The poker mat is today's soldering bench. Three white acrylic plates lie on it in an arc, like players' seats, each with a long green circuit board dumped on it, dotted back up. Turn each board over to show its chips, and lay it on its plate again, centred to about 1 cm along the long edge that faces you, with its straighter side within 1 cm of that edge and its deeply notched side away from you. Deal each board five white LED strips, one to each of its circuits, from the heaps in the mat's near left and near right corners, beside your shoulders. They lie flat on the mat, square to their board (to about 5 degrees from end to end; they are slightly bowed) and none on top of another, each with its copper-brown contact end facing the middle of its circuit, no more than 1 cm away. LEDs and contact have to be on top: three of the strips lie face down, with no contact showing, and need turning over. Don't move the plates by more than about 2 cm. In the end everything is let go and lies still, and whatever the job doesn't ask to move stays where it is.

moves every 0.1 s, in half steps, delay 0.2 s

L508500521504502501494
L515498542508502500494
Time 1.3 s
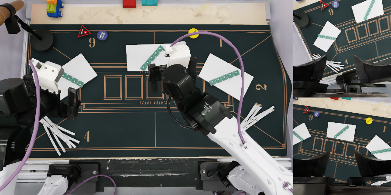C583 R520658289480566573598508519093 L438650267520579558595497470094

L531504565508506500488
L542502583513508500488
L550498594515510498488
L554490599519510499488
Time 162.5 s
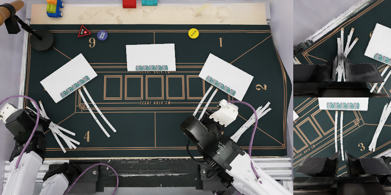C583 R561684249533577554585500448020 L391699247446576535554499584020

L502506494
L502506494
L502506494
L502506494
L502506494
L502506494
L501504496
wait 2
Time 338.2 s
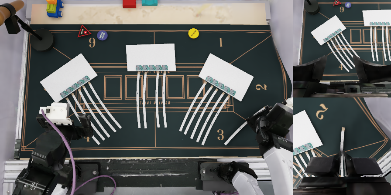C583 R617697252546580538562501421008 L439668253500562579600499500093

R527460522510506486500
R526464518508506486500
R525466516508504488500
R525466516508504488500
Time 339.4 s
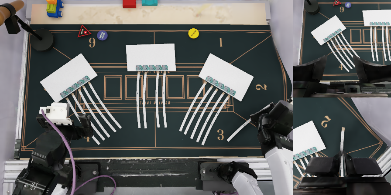C583 R620691256552576540560501420008 L439668253500562579600499500093

hold
hold
hold
hold
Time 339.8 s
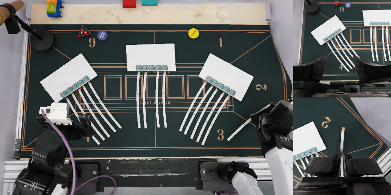C583 R620691256552575540560501420008 L439668253500562579600499500093

R488500511499496502500
R479498523499494502500
R460494543499488504500
R446498555497484503500
R443502554494484505500
R436506548493486504500
R435508545493486504500
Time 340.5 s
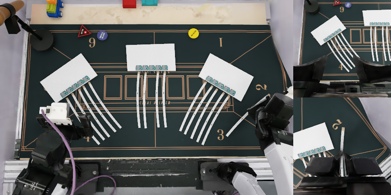C583 R616688263549574546567502426008 L439668253500562579600499500093

R431508544491486504500
R448512527491492504500
R448514522491494504500
R442514519491492504500
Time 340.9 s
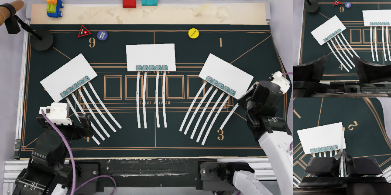C583 R603687275542574553577502436008 L439668253500562579600499500093

R428516527491488504500
R442516519491492504500
R442518514491492502500
R440518512489492501500
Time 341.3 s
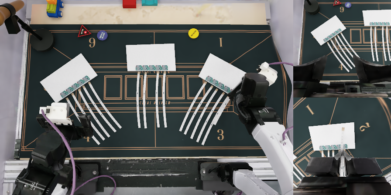C583 R593686282536574556582503443008 L439668253500562579600499500093

R424518517489488501500
R440518512491492502500
R440520505492494500500
R439522501490494499500
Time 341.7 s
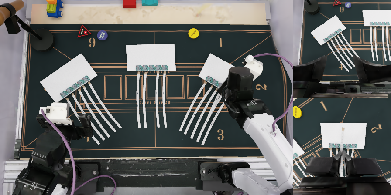C583 R584686286532575558586503450008 L439668253500562579600499500093

R423522507490490499500
R439522503492492500500
R440522497492492500500
R440524493490492497500
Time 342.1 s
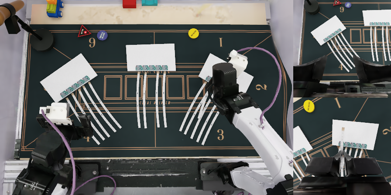C583 R571686291525575561591503459008 L439668253500562579600499500093

R421522498492490498500
R437524494490492497500
R441526487490494497500
R442528485490494497500
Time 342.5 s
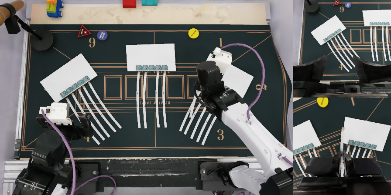C583 R558686293520575563594503467008 L439668253500562579600499500093

R427528485491492495500
R440528483491494495500
R442528479491494495500
R445528475491494495500
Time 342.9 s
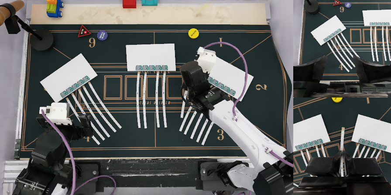C583 R546687293515575564597503474008 L439668253500562579600499500093

R430530475493492496500
R443530475493494496500
R444532471493494494500
R446530472493494494500
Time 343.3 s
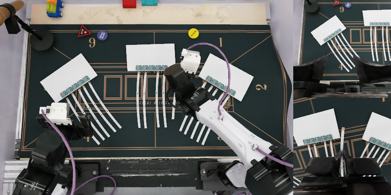C583 R536688292510575565598503481008 L439668253500562579600499500093

R434530470493492494500
R446530472493494494500
R448534470493494494500
R455534470493494494500
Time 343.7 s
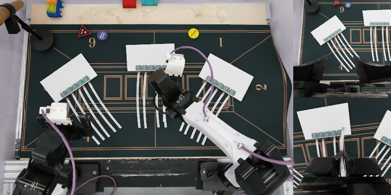C583 R522690289504575566599503490008 L439668253500562579600499500093

R452534471495494494500
R457534471495494494500
R471538479495498494500
R482540489495500494500
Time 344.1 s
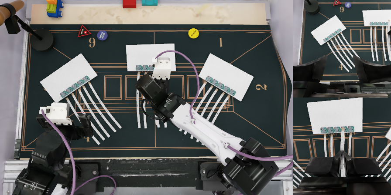C583 R512692286500575566600503497008 L439668253500562579600499500093

R491540495
R493538496497502497500
R492534493
R495532494
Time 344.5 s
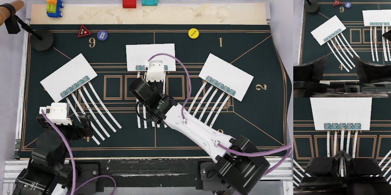C583 R509696285499576565600502500008 L439668253500562579600499500093

R502534494
R508536494495504494500
R511536491495504494500
R514534489494504492500
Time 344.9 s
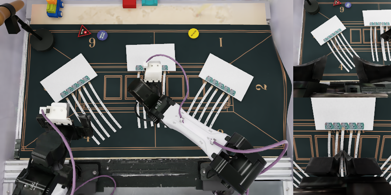C583 R507697285498576565600503500008 L439668253500562579600499500093

R512530489495504494500
R514528489495504494500
R511526491495504494500
R514526489495504494500
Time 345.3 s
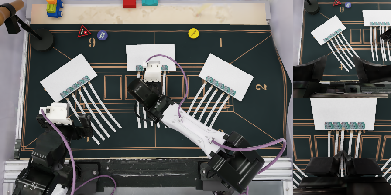C583 R507698285498576565600502500008 L439668253500562579600499500093

R514526489495504494500
R511518491495504494500
R511512491
R509510492
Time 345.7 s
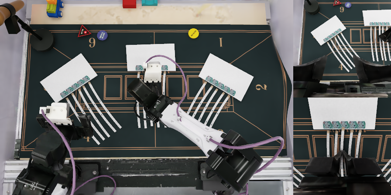C583 R507700285499576565600502499008 L439668253500562579600499500093

R509510492
R509508492
R509508492
R509508492
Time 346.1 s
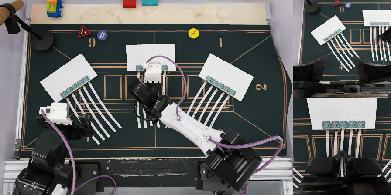C583 R507701285500576565600502498008 L439668253500562579600499500093

R509508492
R508508494
R506506493
R506506493
R506506495
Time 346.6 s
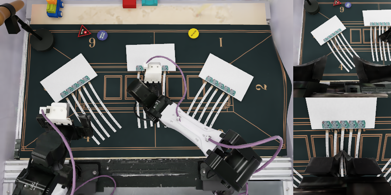C583 R508701285501576565600501498008 L439668253500562579600499500093

R504506495
R501504498
hold
hold
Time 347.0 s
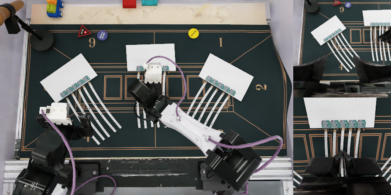C583 R508701284502577564600500498008 L439668253500562579600499500093

R500498500501498502500
R498494499503498505500
R502486494501500504500
R505480489
R505482483493498502500
R507482475489498501500
R501486482489498501500
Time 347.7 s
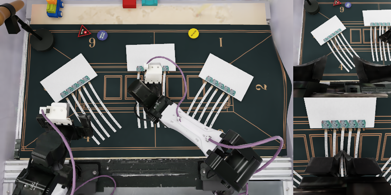C583 R508701284501577564600500498008 L439668253500562579600499500093

R498490485491498502500
R493492494493496502500
R483492510500498508500
R477490516503498511500
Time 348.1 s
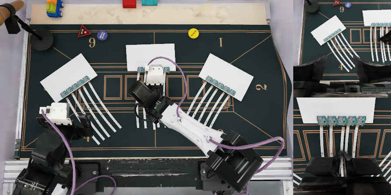C583 R511702281504580560600496498008 L439668253500562579600499500093

R479492515504498509500
R481494515502498509500
R481494515502498509500
R479494515504498509500
R479494515502498509500
R479494515502498509500
R481494515502498509500
R480494513504498509500
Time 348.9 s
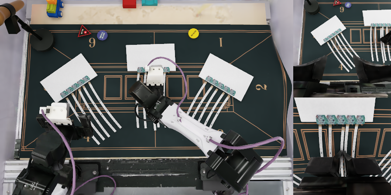C583 R511703281505580559600496498008 L439668253500562579600499500093

R480494511504498509500
R481494509504498509500
R485494510504498507500
R485494508502500507500
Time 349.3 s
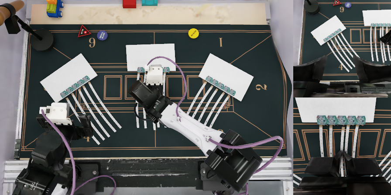C583 R511703281504580560600496498008 L439668253500562579600499500093

R487494509502500507500
R490494507
R492494506
R494494505
